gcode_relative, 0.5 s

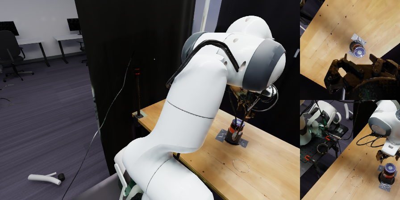R 645 110 200, -1 3 -100, 65 76 1, 88. Camera -148 -168 722, 47 71 -53, 83 -55 0

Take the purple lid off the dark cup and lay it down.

G91 G1 X7.2 Y5.3 Z-14.9 A-0.2 B-0.3 C-0.4 S88.0
